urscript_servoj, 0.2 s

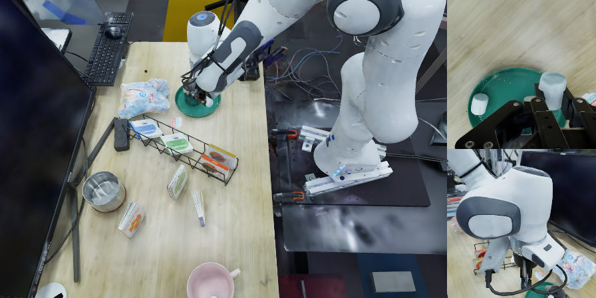R joints 15 11 -35 -141 13 151 9, 449 -185 115, 0 -1 -100, 66 76 -1, 22. Camera 367 506 972, 2 -50 -87, -100 -3 0
servoj([0.2540, 0.1978, -0.6128, -2.4627, 0.2216, 2.6427, 0.1523])
rq_move(190)

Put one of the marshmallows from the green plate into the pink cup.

servoj([0.3158, 0.1158, -0.6066, -2.5331, 0.1366, 2.6631, 0.1795])
rq_move(189)
